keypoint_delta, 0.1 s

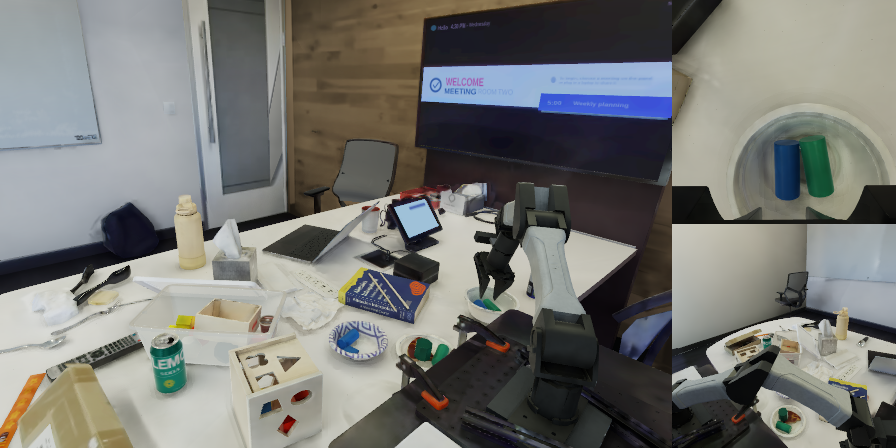R 456 562 981, -13 95 28, 99 13 1, 38. Camera 642, 1 34 94, 100 -3 0

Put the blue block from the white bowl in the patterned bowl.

R494528507505501499496499500
